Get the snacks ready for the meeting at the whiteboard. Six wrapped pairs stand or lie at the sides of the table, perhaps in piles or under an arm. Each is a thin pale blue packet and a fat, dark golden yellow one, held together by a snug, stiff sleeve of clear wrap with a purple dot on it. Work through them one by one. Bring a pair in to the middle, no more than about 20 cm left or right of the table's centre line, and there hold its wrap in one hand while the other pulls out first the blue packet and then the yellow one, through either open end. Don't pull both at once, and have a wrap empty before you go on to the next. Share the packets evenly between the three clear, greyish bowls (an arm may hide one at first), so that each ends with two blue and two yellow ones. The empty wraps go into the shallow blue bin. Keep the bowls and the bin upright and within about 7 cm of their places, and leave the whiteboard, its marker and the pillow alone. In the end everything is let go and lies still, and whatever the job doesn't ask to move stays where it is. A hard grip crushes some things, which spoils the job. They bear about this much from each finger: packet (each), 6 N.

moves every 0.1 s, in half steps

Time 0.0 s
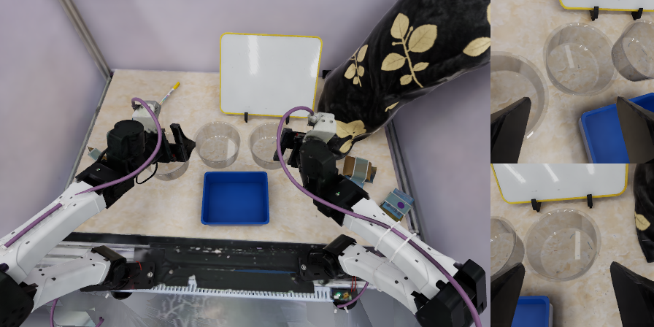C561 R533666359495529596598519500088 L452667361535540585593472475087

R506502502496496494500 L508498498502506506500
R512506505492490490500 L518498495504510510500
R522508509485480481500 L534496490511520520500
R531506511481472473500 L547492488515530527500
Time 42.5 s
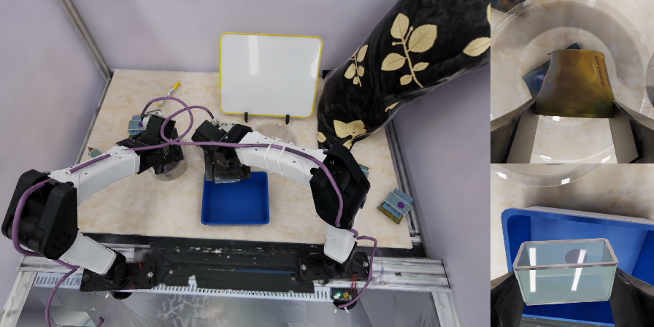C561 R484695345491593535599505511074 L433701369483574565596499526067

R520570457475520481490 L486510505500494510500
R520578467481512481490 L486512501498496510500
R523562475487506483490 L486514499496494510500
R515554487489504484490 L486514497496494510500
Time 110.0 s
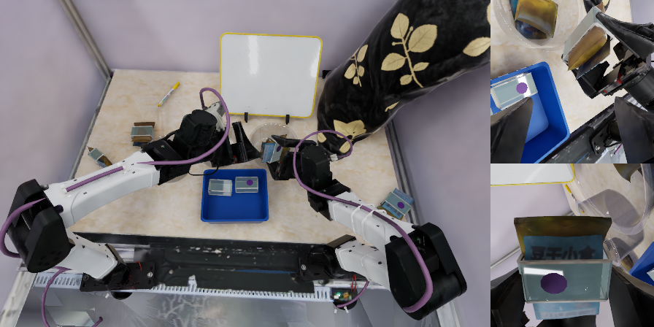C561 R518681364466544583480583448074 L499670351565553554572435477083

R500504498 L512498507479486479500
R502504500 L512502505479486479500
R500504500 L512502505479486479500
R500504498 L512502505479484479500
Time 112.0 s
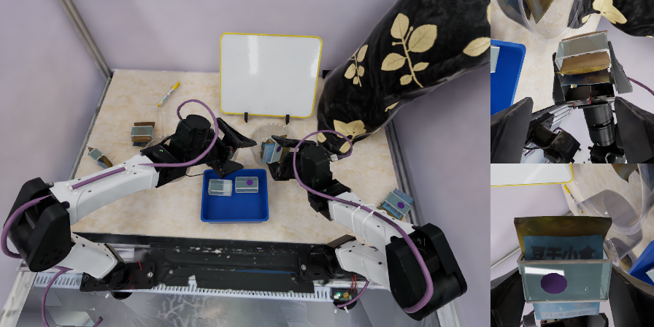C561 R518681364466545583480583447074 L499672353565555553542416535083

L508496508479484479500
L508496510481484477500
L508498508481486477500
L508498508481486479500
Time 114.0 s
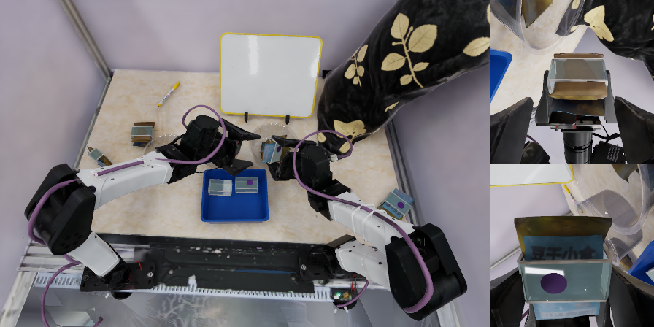C561 R518681364466545583480583447074 L505677359565554553526418551083

L508496498
L504500496
L504502496
hold
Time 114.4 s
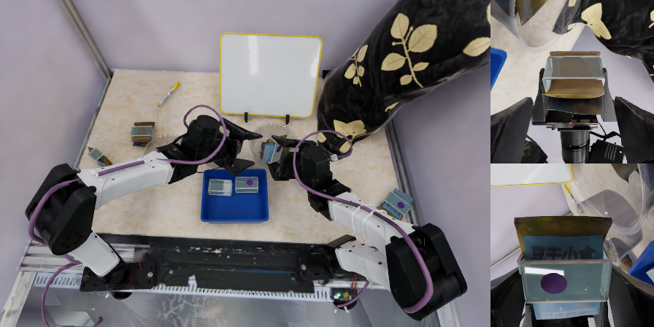C561 R518681364466545583480583447074 L506676359566553553525418551083

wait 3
L504504502
L508506504
L512510505
L514510507
L510504506
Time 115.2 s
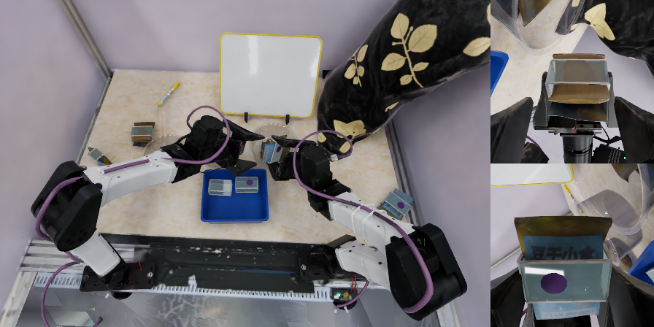C561 R518681364466545583480583447074 L508678359566554552526419552083

L506498506
L500494504
L500494504
L500496504
L498496504
L500496504
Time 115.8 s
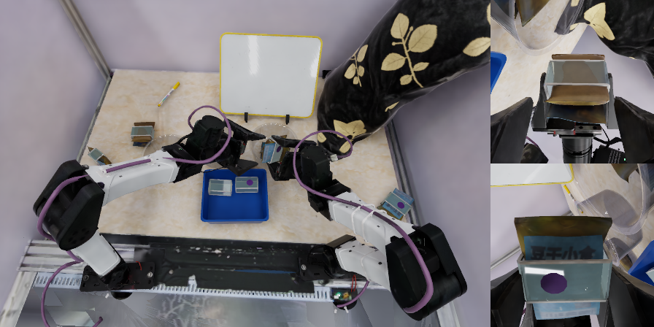C561 R518681364466545583480583447074 L508678359567554552525418552083

hold
hold
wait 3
L502500500
L506498500
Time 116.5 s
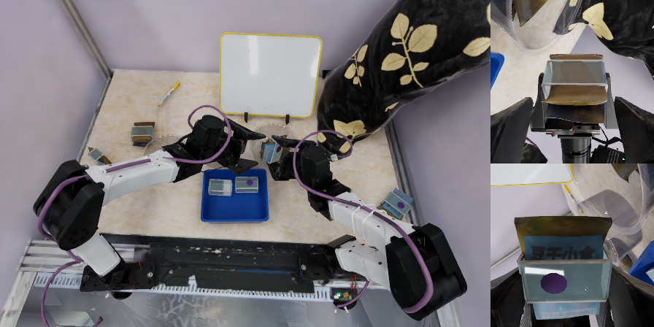C561 R518681364466545583480583447074 L508677360567553552525418551083

L514496495500500498500
L520498489
L516502489
L514502489
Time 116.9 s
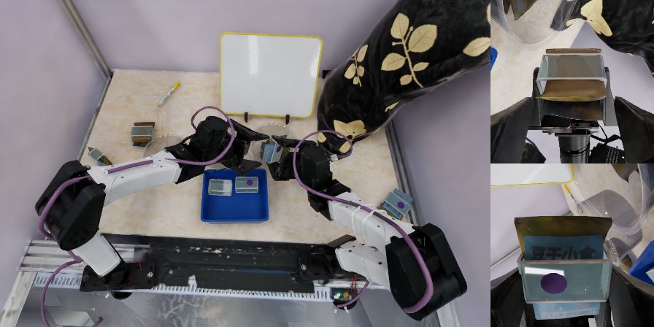C561 R518681364466545583480583447074 L511676358567552552525418551083

L512500491498500498500
L512500491
L514500489
L514500489
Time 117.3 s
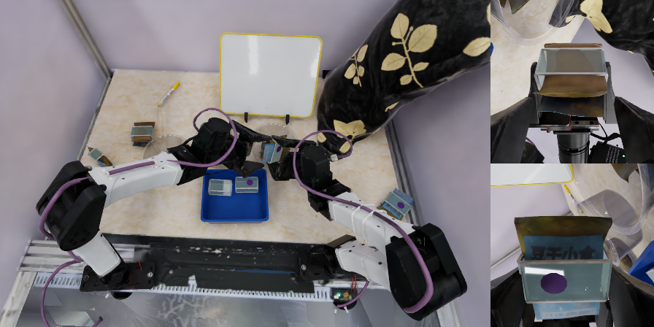C561 R518681364466545583480583447074 L512676357568552552524418551083

L514500489
L508502492
L504504496
L500506498
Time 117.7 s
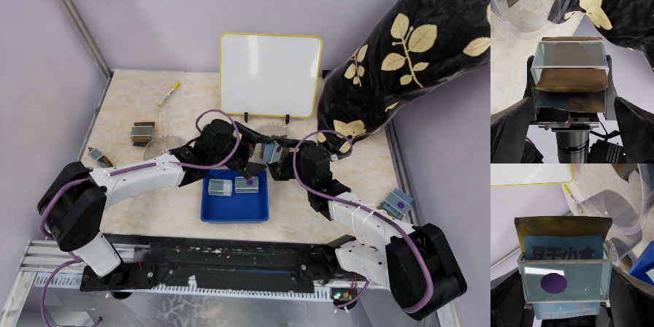C561 R518681364466545583480583447074 L514675356568552552524417551083

L498504500
L498506500
L500504498
L500504498
L500504498
L500504498
L500504498
L498504500
L498504498
L498504498
L498504498
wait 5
L498504500500500500478
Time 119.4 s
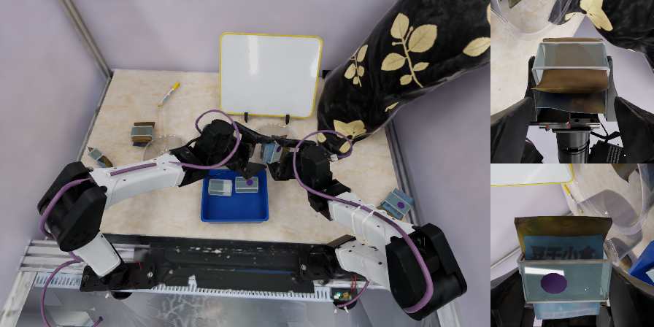C561 R518681364466545583480583447074 L514675356568552552524418552080

L498504500500500500478
L500502500500500500484
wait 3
L498502500
L498500498
L496498496
L492498494
L488494491
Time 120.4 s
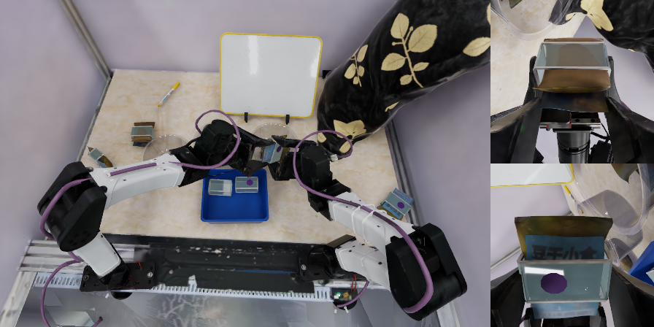C561 R518681364466545583480583447074 L514675356568552552524418552063

L483490487
L479486485
L475482481
L473478481
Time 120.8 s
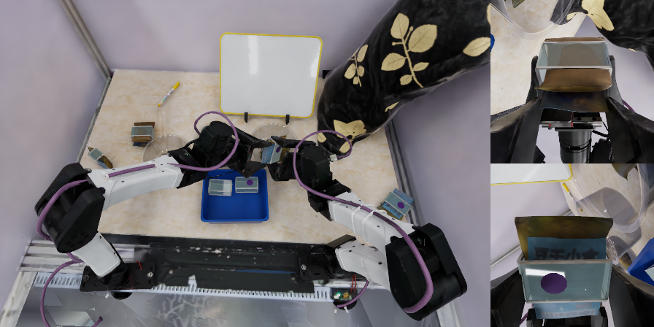C561 R518681363465545582480582447074 L513676355568552552524418552063

L471476479
R502500504 L471472479
R502500504 L471472479
R502500504 L471470479
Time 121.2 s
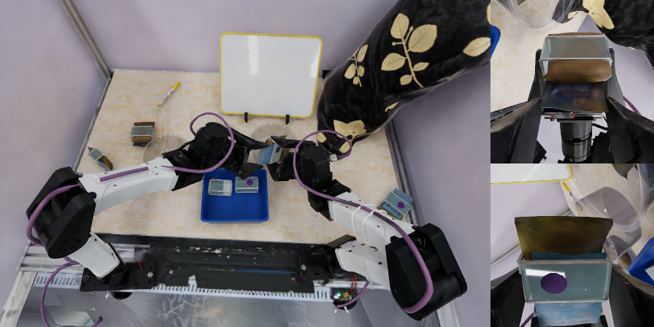C561 R517681363465545582480582447074 L511674353567553552524418552063

R504500504 L471472479
R504500504 L469468475
R504500504 L467466474
L465466474
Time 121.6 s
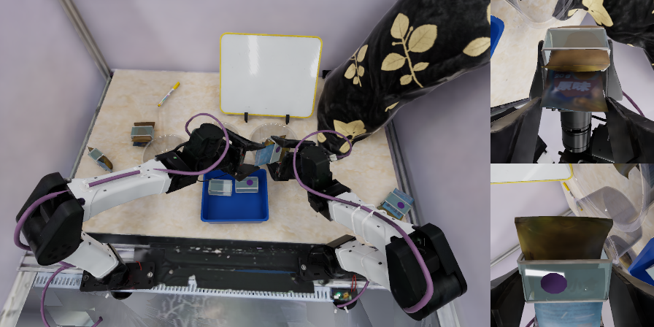C561 R517681363465545582480582447074 L508672351567552552524418552063

L467470476
L471474479
R494500496 L477482485
R492500496 L477482487
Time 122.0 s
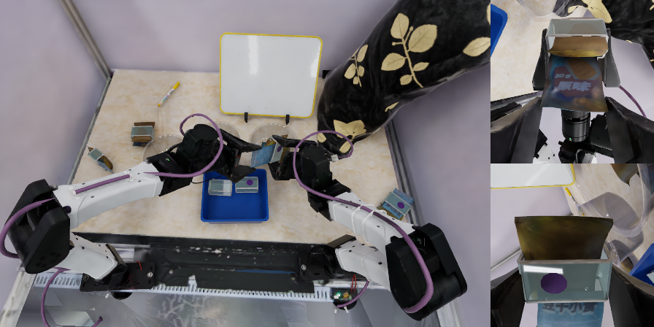C561 R519681364468544583480583448074 L505670348567553552524418552063

R494500496 L477480487
R494500498 L475478485
R496500498 L475478485
R496500498 L477480489
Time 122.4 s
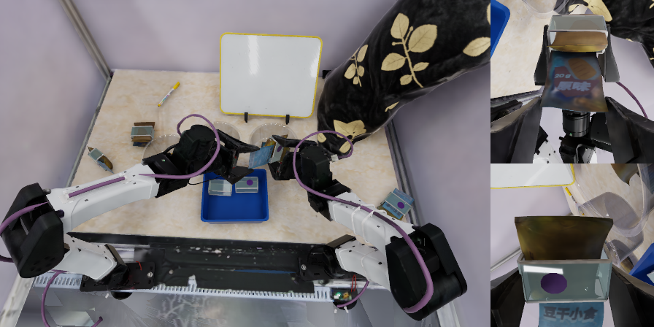C561 R518681364467545583480583448074 L504669347567553552524418552063

R496500498 L482484493
L486486495
L486486497
L486486497
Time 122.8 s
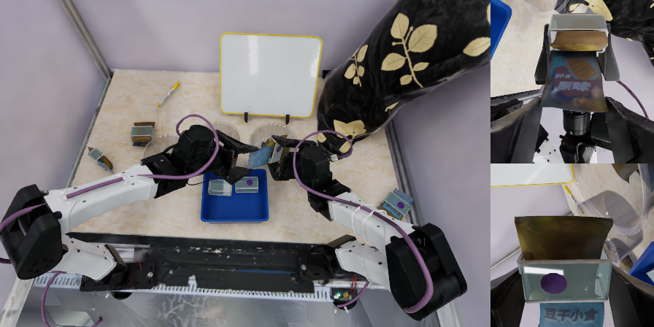C561 R518681364466545583480583448074 L503669346567553552524418552063

L486486497
L488486499
L494488498
L500496498
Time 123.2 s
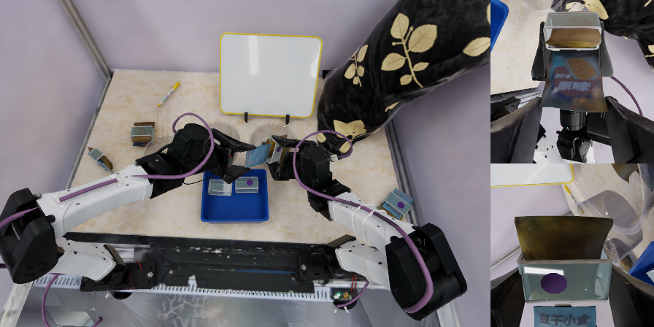C561 R518681364466545583480583447074 L502666346568552552523418552063

hold
hold
hold
hold
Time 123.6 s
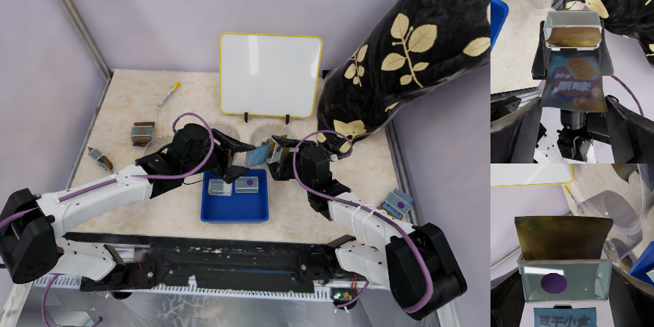C561 R518681364466545583480583447074 L502666346568552552523418552063

R504502504504498494490 L492496502502500508500
R510506506510494490490 L484490507505500514500
R510506504519488477490 L475484521509502528500
R510502500531482469490 L470470537516502537500
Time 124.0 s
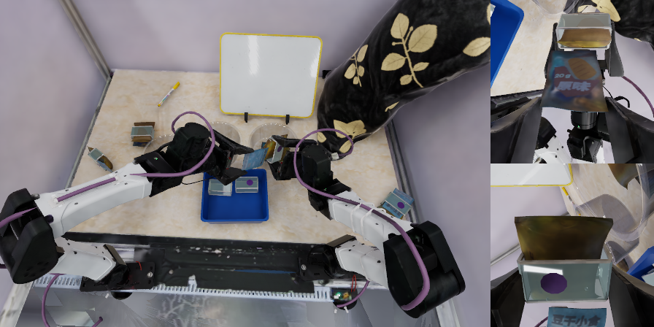C561 R519682365467544583485585450074 L499667346565557551531420551063

R506500494538478462490 L468468550522502543500
R505506488540476458490 L464492550520502551500
R503504488540476456490 L458534548515502559500
R504500490542476456490 L454554546511502566500
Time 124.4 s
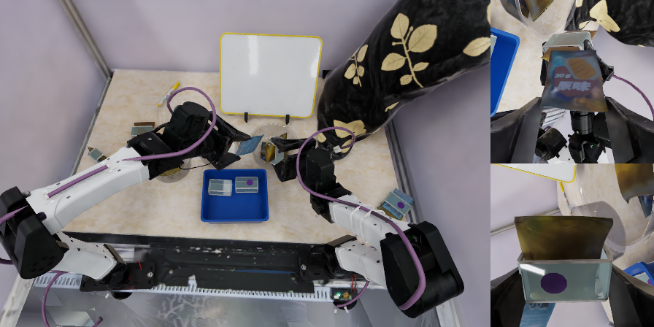C561 R520683364465538586503592461074 L496661352557561555544420541063

R504498490544476456490 L450560548511502566500
R503498488544476456490 L450556548513500563500
R503500488544478454490 L450558550513500563500
R503498488546478454490 L448560550513500563500
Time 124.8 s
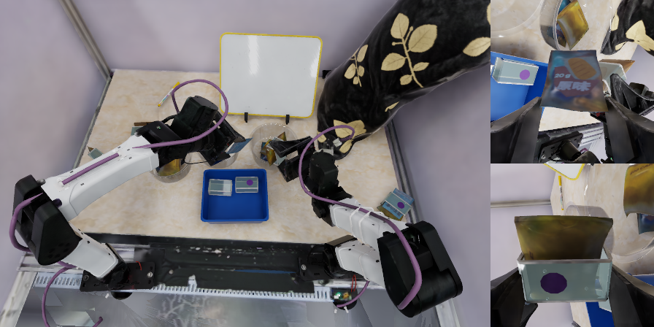C561 R520683363462528588527595482074 L490670358538572557568436535063

R503496488546478454490 L449562554513500563500
R503496488546480456490 L449562554515500563500
R503494488546480456490 L449558556515500563500
R501494488548478456490 L451556558515502563500
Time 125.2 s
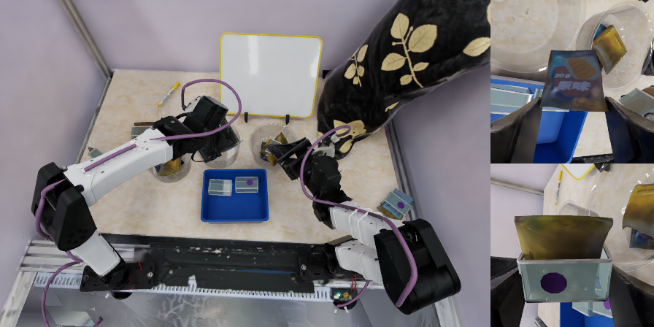C561 R521683362458521588544590500074 L485678363522577560583453531063

R501496488548478456490 L453550560513502563500
R501494488548478456490 L455548562513502563500
R499492486544480460490 L455552562513502563500
R499490486542482464490 L455556558511502562500
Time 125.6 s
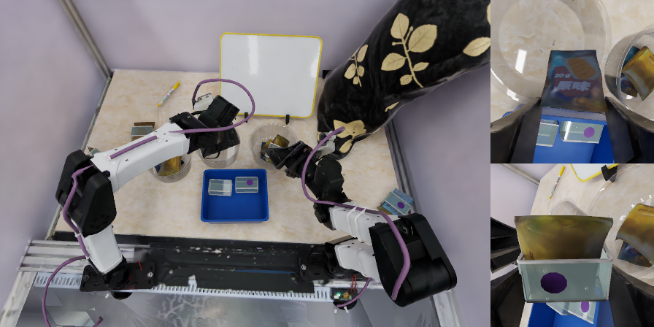C561 R521683361452512587560577523074 L480687371502578563594478524063

R499492488533486474490 L460542544508500550500
R501498488525490479490 L468540538508498540500
R504500490517494485490 L473532531508498532500
R504500490515494487490 L477530531509496528500
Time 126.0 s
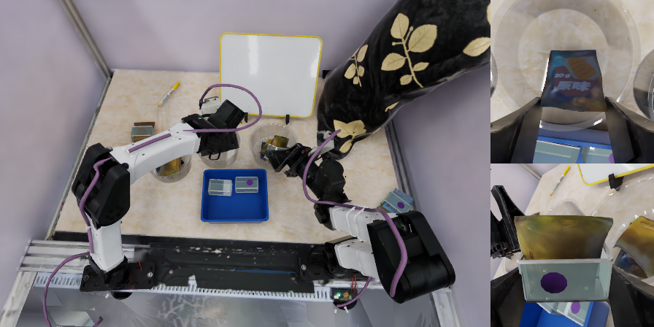C561 R521682361448508585565569533074 L477694374491577563598494521063

R504502490512496489490 L483530531509496524500
R504504490510496492490 L487522531509496518500
R504506490508498494490 L491516528509496514500
R504506490508498496490 L493514524509494512500
